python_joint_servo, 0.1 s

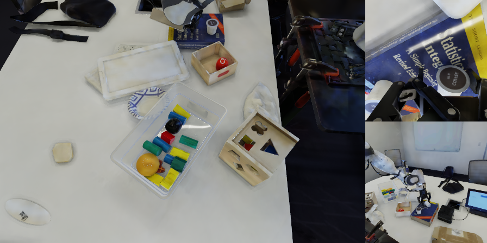R joints 26 77 -46 -88 42 137 87, 604 -214 58, -16 -30 -94, 89 -46 0, 70. Camera 557 542 647, 4 -45 -89, -100 -7 -1
arm.servo_j([0.461, 1.349, -0.802, -1.541, 0.737, 2.390, 1.521])
arm.gripper.move(0.070)

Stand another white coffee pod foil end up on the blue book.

arm.servo_j([0.461, 1.338, -0.822, -1.539, 0.725, 2.367, 1.534])
